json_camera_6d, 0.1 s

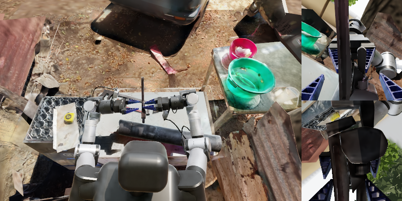R -38 32 990, -98 16 13, -4 47 -88, 47. L -79 27 989, 99 -11 -9, -3 47 -88, 83. Camera 1208, 0 -45 -89
{"right": {"position": [-0.038, 0.032, 0.990], "rotation": [0.201, 0.865, 0.459, -0.036, 0.475, -0.879], "gripper": 0.047}, "left": {"position": [-0.079, 0.027, 0.989], "rotation": [-0.140, -0.875, -0.463, -0.026, 0.470, -0.882], "gripper": 0.083}}

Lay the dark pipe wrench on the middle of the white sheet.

{"right": {"position": [-0.038, 0.032, 0.990], "rotation": [0.202, 0.865, 0.459, -0.037, 0.475, -0.879], "gripper": 0.032}, "left": {"position": [-0.073, 0.026, 0.988], "rotation": [-0.145, -0.875, -0.463, -0.031, 0.471, -0.881], "gripper": 0.063}}
